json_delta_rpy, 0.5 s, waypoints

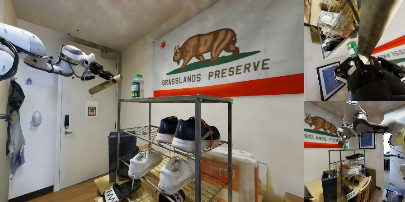R 607 273 753, 74 -43 -52, 64 69 33, 34. Camera 264 -516 594, 65 76 3, 76 -65 2

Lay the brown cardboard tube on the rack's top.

{"arm": {"position": {"x": -27.3, "y": -196.2, "z": 22.9}, "rotation": {"roll": 7.3, "pitch": 4.3, "yaw": -15.7}, "grip": 0.00}}
